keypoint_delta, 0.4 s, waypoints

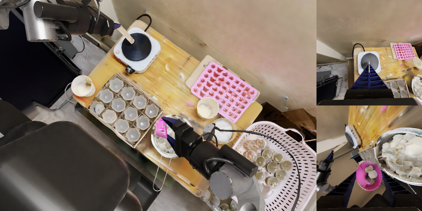R 22 781 81, -54 60 59, 11 75 -65, 74. L -137 713 419, 56 73 38, 72 -21 -66, 2. Camera 935, 0 98 19, 100 0 0

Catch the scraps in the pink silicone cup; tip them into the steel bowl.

R502502500542530508457470491 L500500500497501503503500497
